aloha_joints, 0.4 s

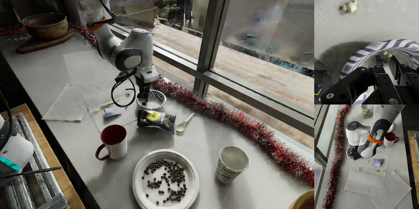R joints 1 36 -2 -125 3 162 54, 542 -15 19, 0 0 -100, 84 54 0, 19. Camera 142 -534 593, 50 54 -67, 74 -67 1
[0.009, 0.620, -0.035, -2.190, 0.053, 2.824, 0.940, 0.22]

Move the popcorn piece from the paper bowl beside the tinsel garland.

[0.004, 0.434, -0.053, -2.246, 0.044, 2.688, 0.925, 0.21]
